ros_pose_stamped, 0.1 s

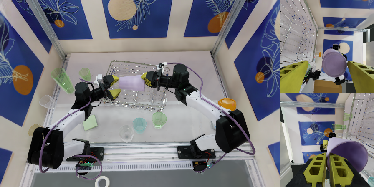R 299 -20 294, 27 96 -7, -2 -7 -100, 6. L 298 110 240, 49 -87 -4, 6 -1 100, 92. Camera -191 -7 950, 52 0 -85, -2 -100 -1
right_pose: {position: {x: 0.2989, y: -0.0196, z: 0.2945}, orientation: {x: -0.726, y: 0.098, z: -0.093, w: 0.674}}
right_gripper: {position: 0.0056}
left_pose: {position: {x: 0.2983, y: 0.1099, z: 0.2400}, orientation: {x: 0.694, y: 0.197, z: 0.160, w: 0.674}}
left_gripper: {position: 0.0919}

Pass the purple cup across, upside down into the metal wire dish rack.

right_pose: {position: {x: 0.2979, y: -0.0192, z: 0.2947}, orientation: {x: -0.728, y: 0.095, z: -0.093, w: 0.672}}
right_gripper: {position: 0.0000}
left_pose: {position: {x: 0.3020, y: 0.0828, z: 0.2559}, orientation: {x: 0.686, y: 0.191, z: 0.184, w: 0.678}}
left_gripper: {position: 0.0930}
